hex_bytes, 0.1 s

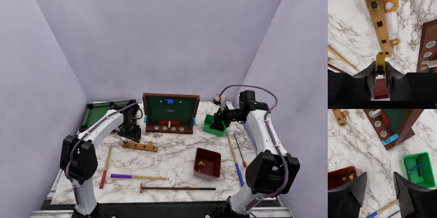R 264 616 484, -66 62 42, 53 0 85, 57. L -140 722 445, 3 100 9, 34 -9 94, 16. Camera 840, 1 73 68, 100 -1 0

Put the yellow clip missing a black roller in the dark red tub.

80080080080080080059775F8307C17A77FC855FFF
